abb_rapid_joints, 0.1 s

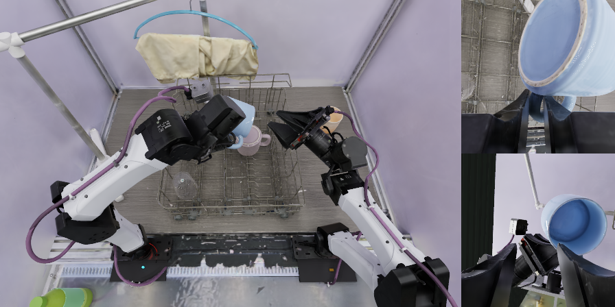R joints 11 52 33 37 -33 106, 264 -125 375, 67 70 26, 10 27 -96, 50. L joints -62 92 114 -75 -36 -62, 237 23 339, 75 -14 -64, 8 -95 31, 17. Camera -112 -6 856, 50 1 -87, -1 -100 -1
T_ROB_R: MoveAbsJ [11.5,51.8,32.6,37.3,-33.2,106.4], vmax, fine, tool0;
T_ROB_R: g_MoveTo 50.1;
T_ROB_L: MoveAbsJ [-62.4,92.4,114.3,-74.9,-36.5,-61.9], vmax, fine, tool0;
T_ROB_L: g_MoveTo 17.3;

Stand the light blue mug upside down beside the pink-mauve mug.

T_ROB_R: MoveAbsJ [11.5,51.8,32.6,37.1,-32.8,106.4], vmax, fine, tool0;
T_ROB_R: g_MoveTo 50.4;
T_ROB_L: MoveAbsJ [-62.1,92.4,115.1,-72.6,-34.9,-60.8], vmax, fine, tool0;
T_ROB_L: g_MoveTo 0.0;
